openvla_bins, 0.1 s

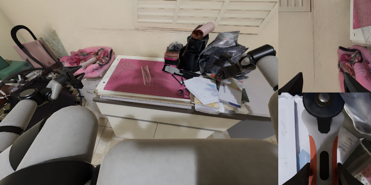R 515 -100 642, -13 26 96, 96 -21 19, 28. L -331 -127 562, 51 -62 60, 0 70 72, 44. Base. Camera 472, 0 -69 -72

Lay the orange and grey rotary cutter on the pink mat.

123 128 127 129 131 131 0 128 128 128 128 128 128 127 128 128 128
